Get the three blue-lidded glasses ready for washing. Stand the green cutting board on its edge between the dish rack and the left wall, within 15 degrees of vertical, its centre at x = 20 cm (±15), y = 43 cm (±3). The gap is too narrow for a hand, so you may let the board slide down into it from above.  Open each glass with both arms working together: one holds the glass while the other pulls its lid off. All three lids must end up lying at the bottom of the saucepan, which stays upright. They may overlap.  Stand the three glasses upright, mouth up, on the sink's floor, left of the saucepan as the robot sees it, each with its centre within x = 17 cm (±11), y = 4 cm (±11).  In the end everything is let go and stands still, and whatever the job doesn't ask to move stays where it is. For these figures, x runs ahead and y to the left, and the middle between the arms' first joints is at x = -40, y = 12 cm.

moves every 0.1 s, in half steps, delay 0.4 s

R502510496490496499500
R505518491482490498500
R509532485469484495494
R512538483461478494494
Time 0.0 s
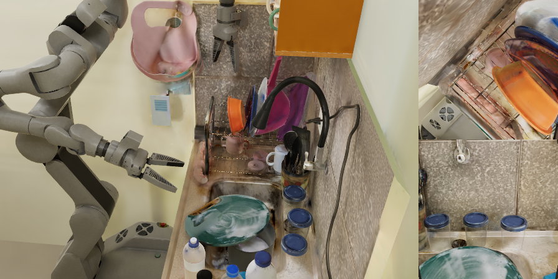C534 R483714513593536489488499401119e326663551 L521673636500600499563499422119e452569617

R512548481455474492491
R516550478451472491494
R516552478449472491491
R518550476447472491494
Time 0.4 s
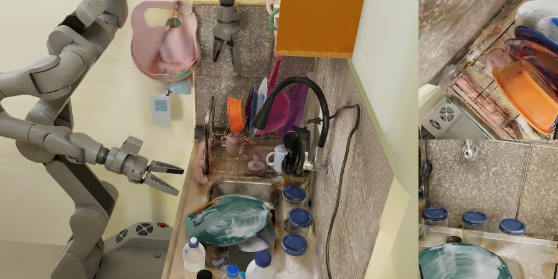C534 R484719511594533490496483402114e326666546 L521673636500600499563499422119e452569617

R518550476449472491492
R518550476449472491495
R518550476449472491491
R518550474449472493494
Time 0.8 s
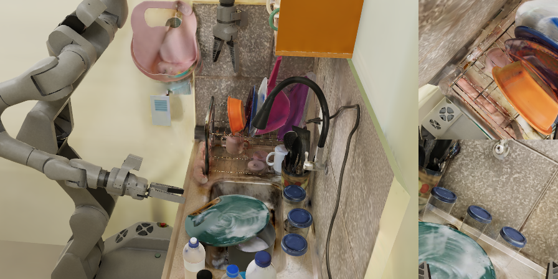C534 R486730506597526498512449415101e330675533 L521673636500600499563499422119e452569617

R517550472449472491492
R517550472449472491495
R517550472449474491491
R519546472449474491494
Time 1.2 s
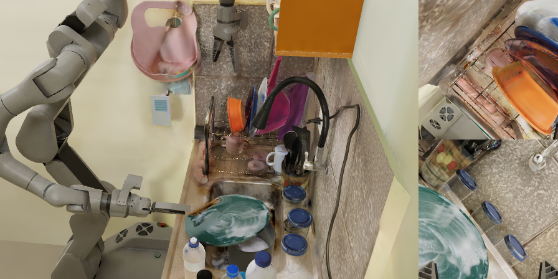C534 R488741501597522509523421443089e337684521 L521673636500600499563499422119e452569617

R519548472451472493492
R518550476451472493495
R516546478455476492493
R516538478461480492500
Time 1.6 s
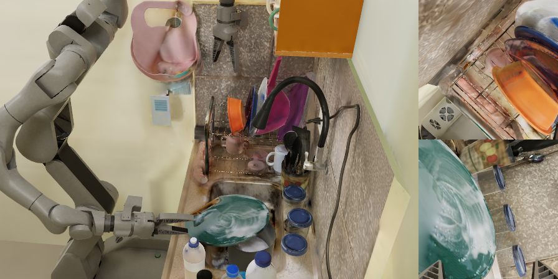C534 R490753496596522520526405481077e347690509 L521673636500600499563499422119e452569617

R514528483471484495500
R513520485478488496500
R507510493488494497500
R504502498
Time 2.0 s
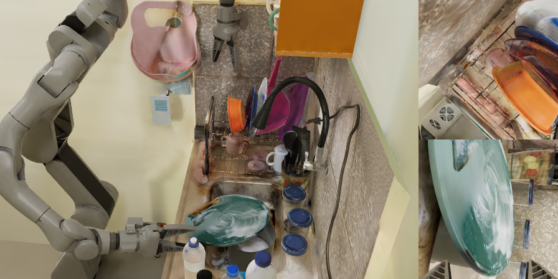C534 R493763492592526529521404518066e356692500 L521673636500600499563499422119e452569617

hold
hold
hold
hold
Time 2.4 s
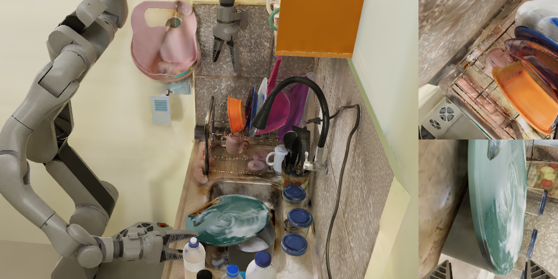C534 R494766489591527532517407531065e361693497 L521673636500600499563499422119e452569617

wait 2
R519508508
R540514514502502498500
R558514516
R564514518502504496500
R560510516501502494500
R555510513
R549504509500502498494
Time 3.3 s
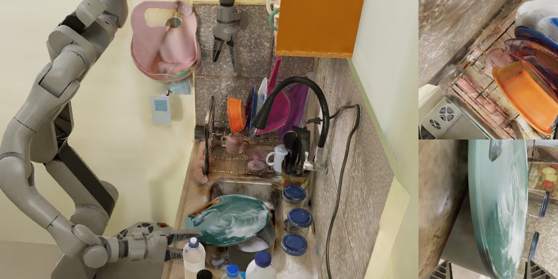C534 R499769492591527532517406531065e364696498 L521673636500600499563499422119e452569617

R543504508500502500494
R523504506
R508500501
R500492502499500494486
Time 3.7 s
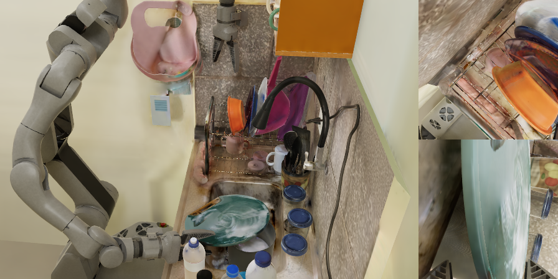C534 R510772495592525531515406530063e372701500 L521673636500600499563499422119e452569617

R500482504499500488486
R498478504499500486479
R498476504501500486486
R500476504501500486480
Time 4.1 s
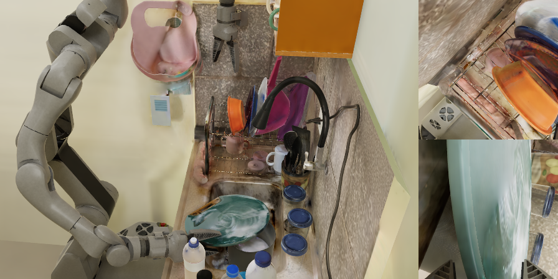C534 R514772496592524531514406530054e375702501 L521673636500600499563499422119e452569617

R500476504499500486487
R500476504499500486480
R500478502499500486486
R502484500501500490489
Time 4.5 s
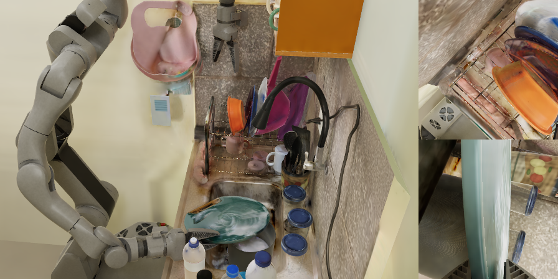C534 R513767497594515531505405530024e376703502 L521673636500600499563499422119e452569617

R504490500502500496489
R504492500502500498489
R502494502
R502494502
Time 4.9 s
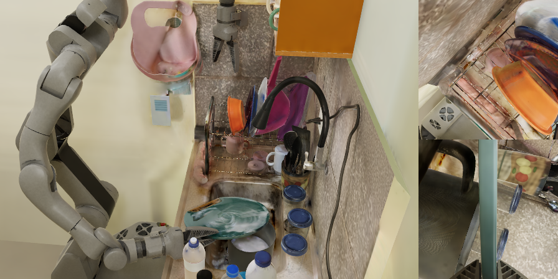C534 R513764498595507531496405532012e376704503 L521673636500600499563499422119e452569617

R502494502
R500494500
R500494500
hold
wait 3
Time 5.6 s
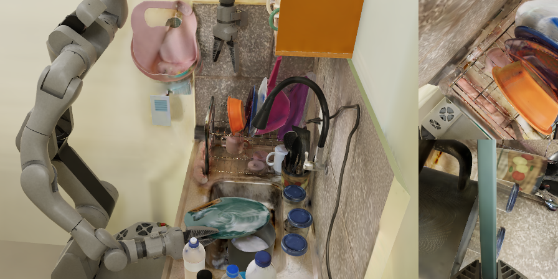C534 R513763498595505532495405531012e377704503 L521673636500600499563499422119e452569617

hold
R498478500 L499498494498490498500
R496456500 L499496488494480499500
R492442505502498502490 L496490484490466497495e469474515
R489438511506496501490 L496488480487456495495e457466516
R492434521512494501490 L497482472483444494492
R495434527514494501490 L497482466481436494495
R499438534520492500490 L493478465480430496492
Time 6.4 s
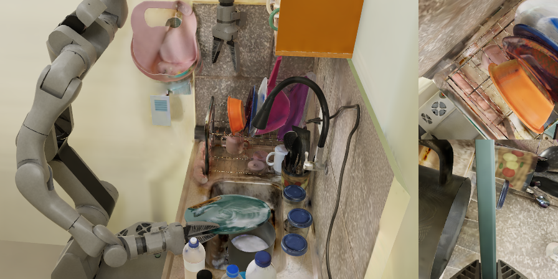C534 R514756498595504531494405530012e373702502 L521673633501600495570496429118e450568616

R504444540526490499490 L491474465478426498494e423466510
R509442549532486499490 L489468465474424501490e424462525
R515436555534486497490 L493460467468424503494
R518436561538484496490 L491460467466426505491
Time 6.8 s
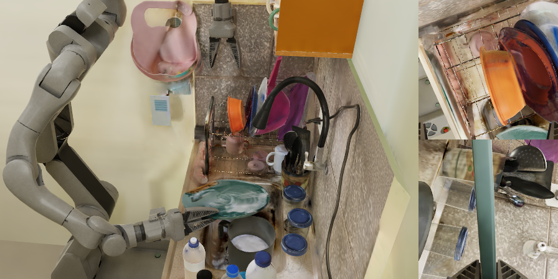C534 R513741502594501535493402520012e368698499 L521670626509598483593486465107e440562617

R518436563540484496490 L489462465469428507494e435480518
R518434561540484496490 L485458467467432511491e441478532
R518434561540484496490 L487450467459432514495
R518434561540484496490 L487450467457432516491
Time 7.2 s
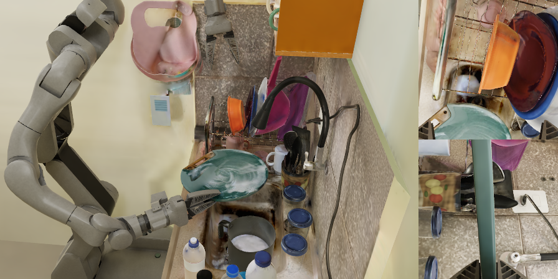C534 R515729512590490542491401496012e370699498 L520663617520593471597486521094e427557618

R518434561540484496490 L485452469460434518494e452488527
R518434561540484498490 L483448473458438520491e456486538
R518432563540484498490 L479442468452440523494
R518436559538484496490 L481444474456446524492
